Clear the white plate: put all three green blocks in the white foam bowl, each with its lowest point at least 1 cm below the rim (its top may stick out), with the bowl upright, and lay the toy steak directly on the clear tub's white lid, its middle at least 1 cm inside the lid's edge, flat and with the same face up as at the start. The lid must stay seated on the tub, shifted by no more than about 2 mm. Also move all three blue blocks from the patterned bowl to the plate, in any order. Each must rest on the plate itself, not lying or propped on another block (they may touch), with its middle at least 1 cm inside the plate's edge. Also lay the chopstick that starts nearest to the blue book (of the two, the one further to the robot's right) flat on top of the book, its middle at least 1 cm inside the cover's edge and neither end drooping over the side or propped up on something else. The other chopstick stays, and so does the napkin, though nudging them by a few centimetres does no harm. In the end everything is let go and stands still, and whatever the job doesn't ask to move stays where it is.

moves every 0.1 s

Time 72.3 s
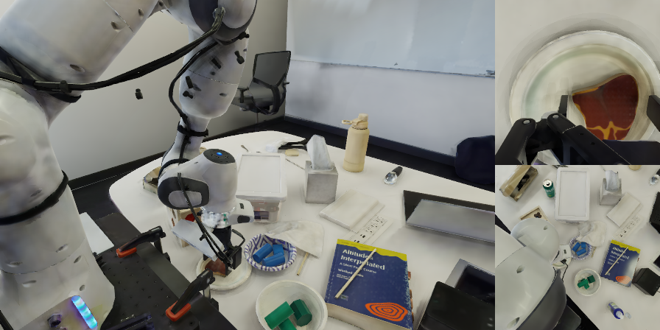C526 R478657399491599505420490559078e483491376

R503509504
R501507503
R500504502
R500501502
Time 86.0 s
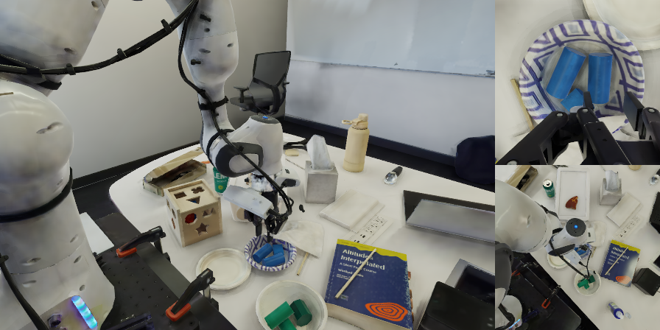C526 R512643413499600500424499565036e466480383

hold
R499498500
R499498500
R499498500
R499498500
R499498500
R499498500
R499498500
R499498500
R499498500
R499498500
R499498500
R499498500
R499498499
R499498499
R499499498
R498499498
R498500498
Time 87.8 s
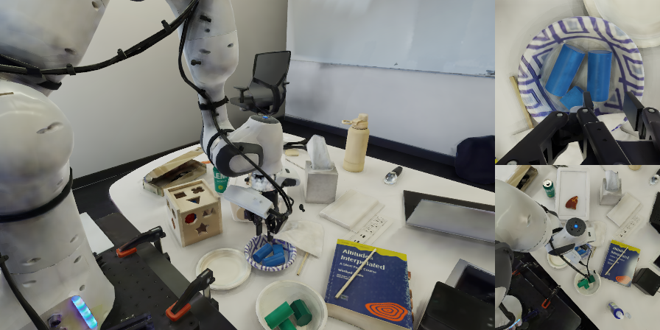C526 R512643413500600500424499565036e466480384

R498500498
hold
hold
hold
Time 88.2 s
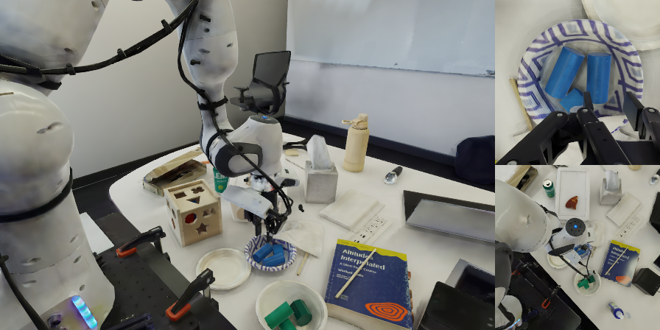C526 R511643413499600500424499565036e466480384

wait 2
R502508502
R503517504
R503522504
R503528504
R504529506
R505529506
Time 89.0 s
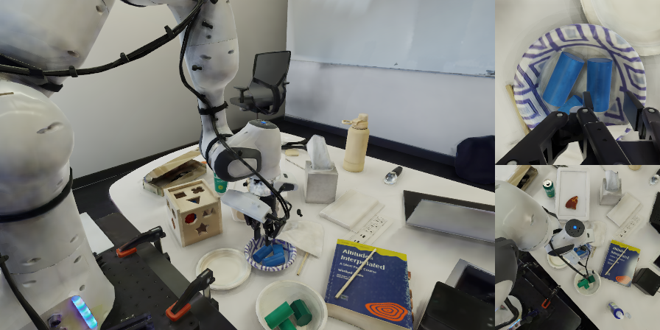C526 R510646412499600499424500565036e467483385

R506528506
R507527506
R507526506
R507526506
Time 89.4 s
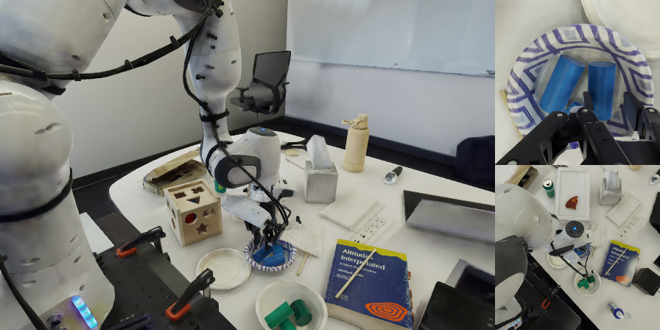C526 R510651412499600499424500565036e469487387

R504523504
R502520502
R502516502
R503513503
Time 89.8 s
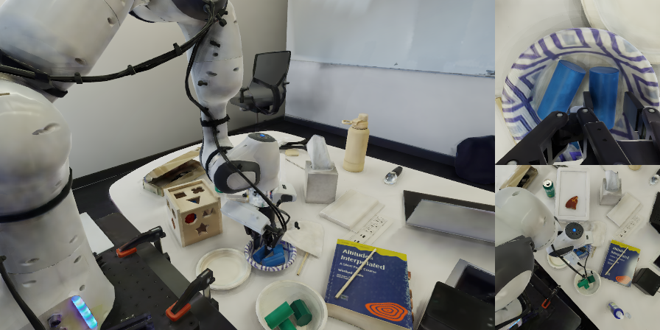C526 R510654412499600499425500566036e471489387

R504511504
R504510505
R504509504
R503507503
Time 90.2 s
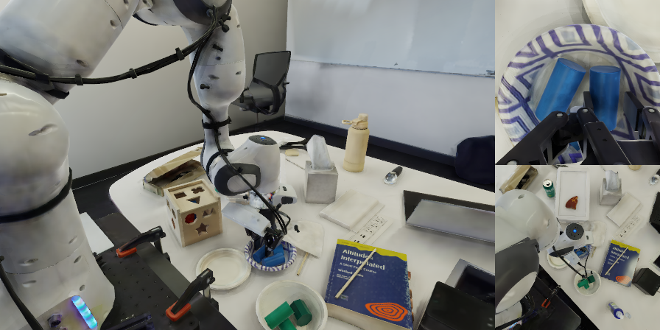C526 R511656412499600500425500566036e472491387

R502505502
R501502502
hold
R499498500
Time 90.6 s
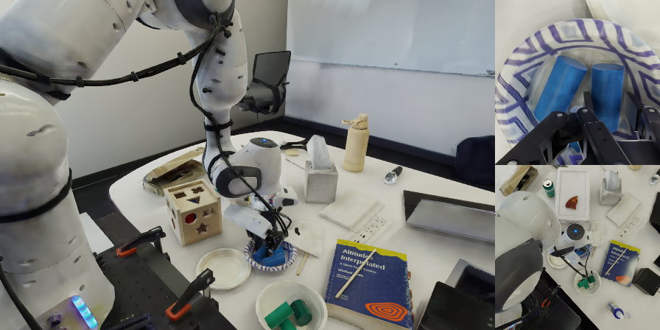C526 R511657413499600500424499565036e473492387

R499498500
R499498499
R499498499
R499498499
R499498499
R499498499
R499498499
R499498499
R499498499
R499498499
R499498499
R499498499
R499498499
R499498499
R499498499
hold
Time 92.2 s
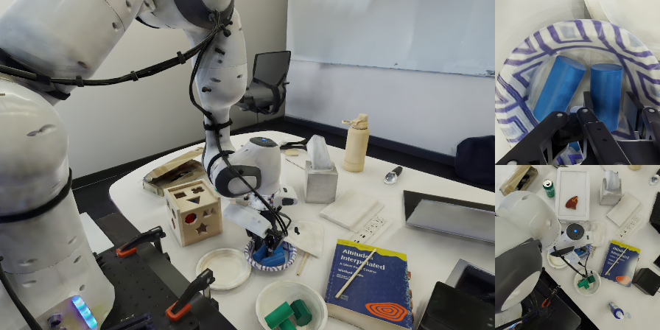C526 R511657413499600500424499565036e473492387

hold
hold
hold
hold
R501500499499501500464
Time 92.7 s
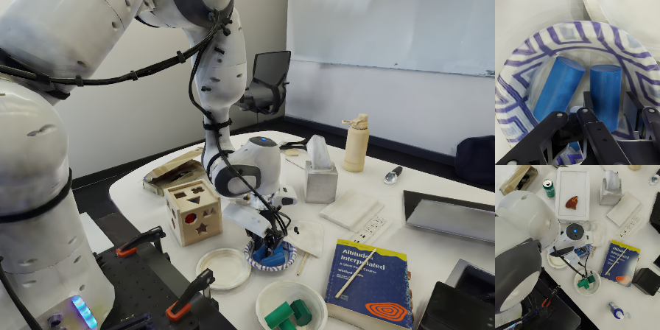C526 R511656413499600500424499565035e473491387

R501500500499501500464
R501501500500501500467
R500501501500501500472
R500501501500501500472
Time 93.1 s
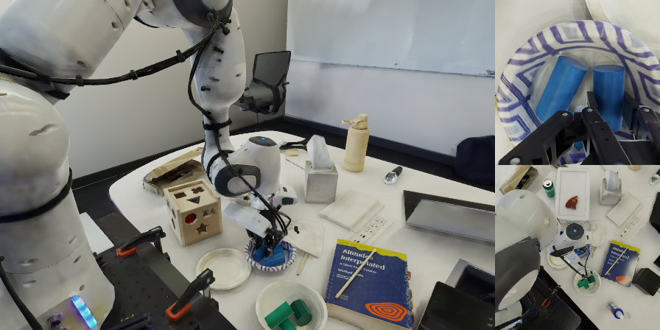C526 R511656413500600500424500565029e472491388

R500501501500501500472
hold
hold
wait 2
R496489493
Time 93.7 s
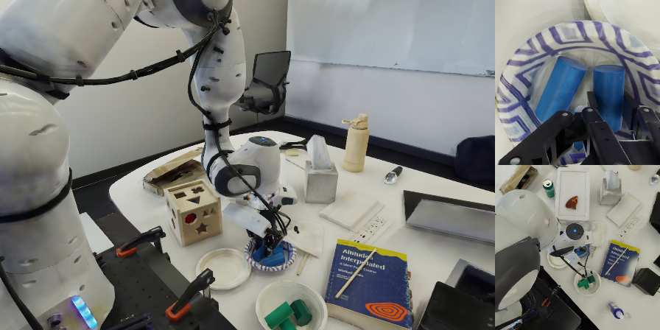C526 R511656413500600500425500566029e472491387

R492478486
R490464480
R490453476
R490449478501503501490
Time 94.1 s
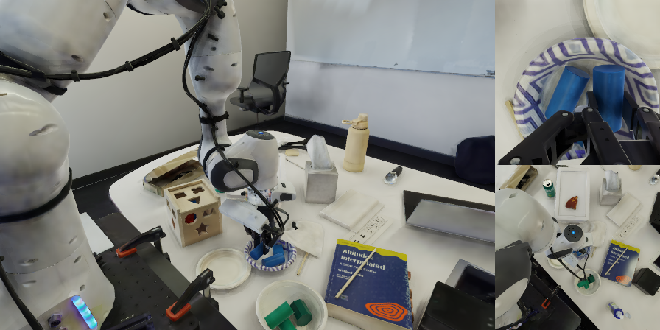C526 R510649409500600500426501567029e470485384

R488449480502507502490
R471465487504514505490
R455481493506521506490
R437502498508525507490
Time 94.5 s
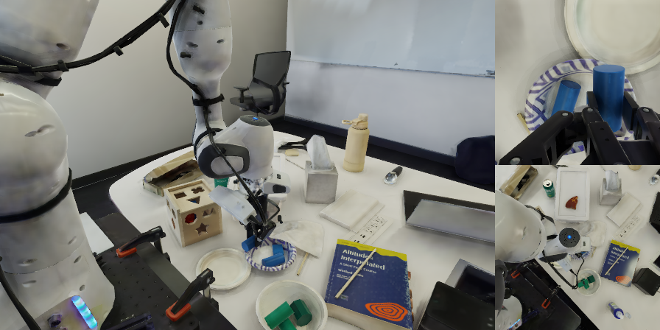C526 R502640406497600504437495578029e468476378

R429516501508526506490
R440526500508527504490
R455534501509529504490
R476537503507521503490
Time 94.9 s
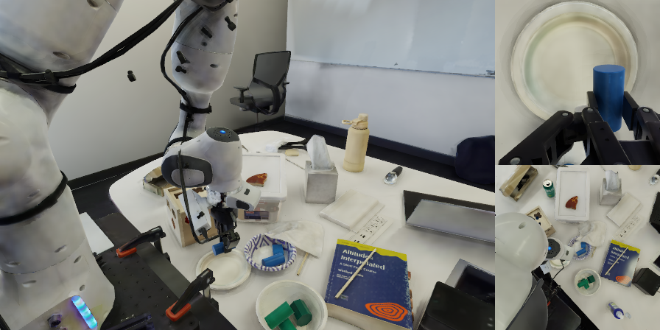C526 R483646405494599512460487591029e479481371

R490537507505514502490
R498533510504507501490
R501527515504503499490
R502517517504501499490e513525502
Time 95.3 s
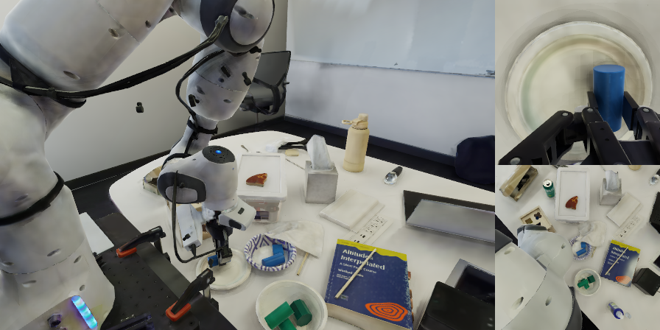C526 R480655404493599513468485594029e489493368

R503510515504500499490e508515501
R505505512503500499490
R507502508
R506502507
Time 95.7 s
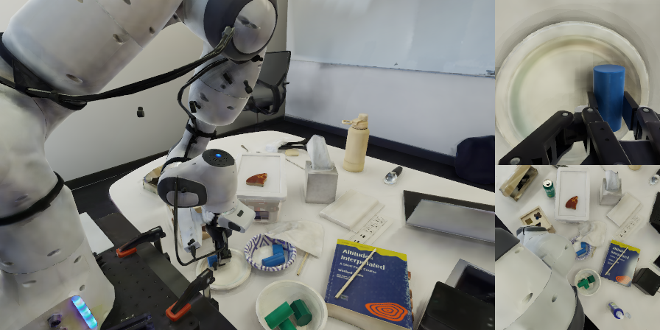C526 R480656406493599515469484594029e490495368

R505502507
R505502506
R503502504
R501502502
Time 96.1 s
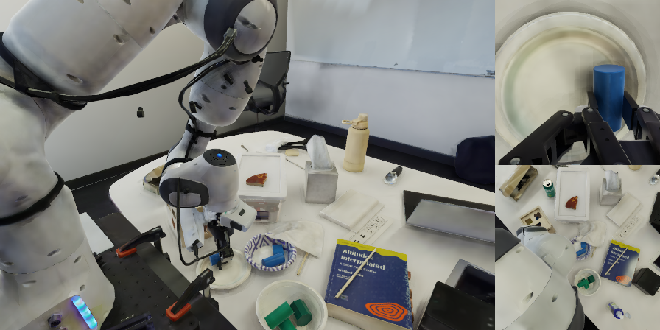C526 R481656407494598516468483593029e490496368

hold
hold
hold
hold
hold
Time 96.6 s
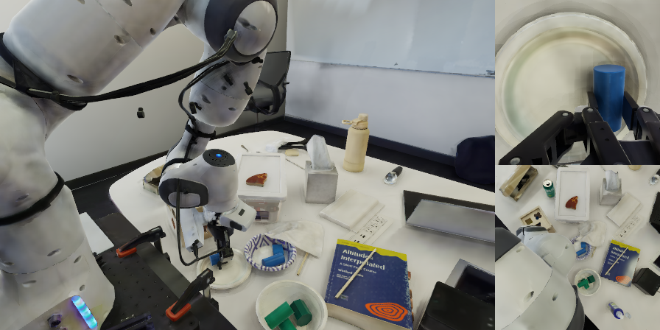C526 R481656407494599516468483593029e490496368

R500501500500500500514
R500501500500500500508
R500501500500500500508
hold
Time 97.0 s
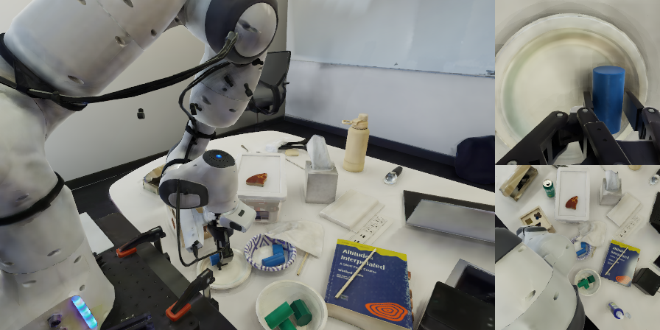C526 R481657407494598516468483593036e491496368

hold
R501498500
R501498500
R500498500
R500498500
R500498500
R501485497
R501472495
R509465494496498494500
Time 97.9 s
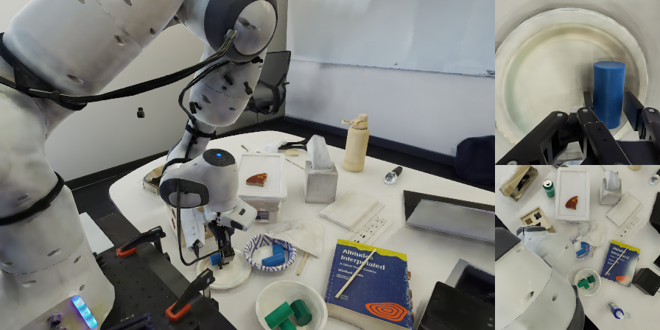C526 R483655407496599516467483593036e489495369

R514460492492497488500
R533463491488496484500
R550468492486495480500
R563474494488494482500
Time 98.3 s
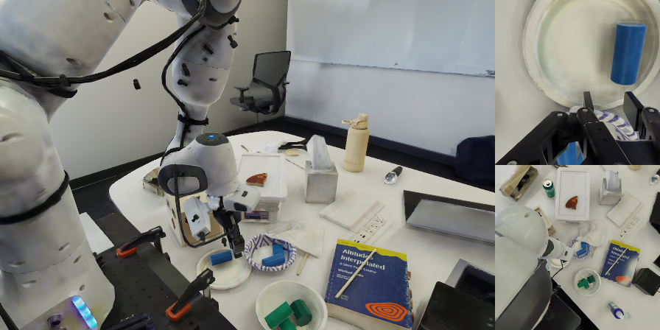C526 R494647405513599506463500593036e476486379

R570481497490495485500
R560489495492496489500e466500528
R550495493493497492500
R528500493495498496500
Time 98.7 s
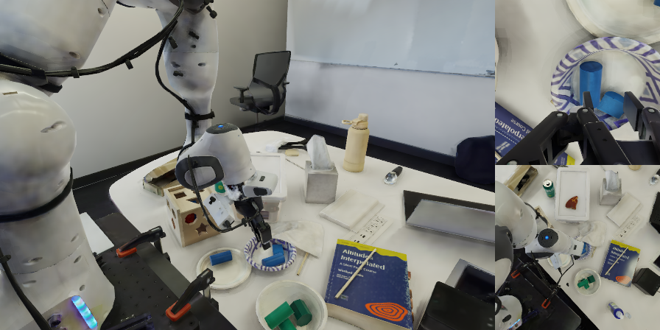C526 R512641405528596499461512591036e464484389

R512504494497499499500
R501507494
R498508494
R499507494
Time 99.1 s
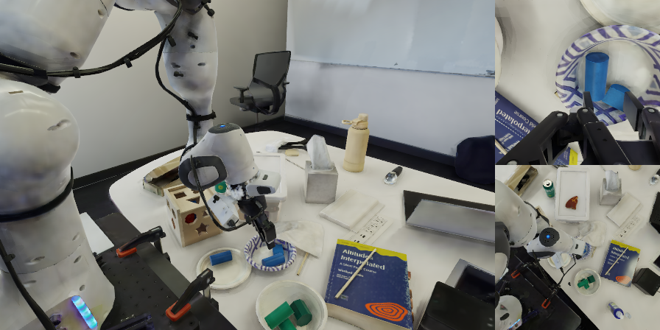C526 R514641405529596498460514591036e462484390

R499506494
R499505495
R499504497
R499503499
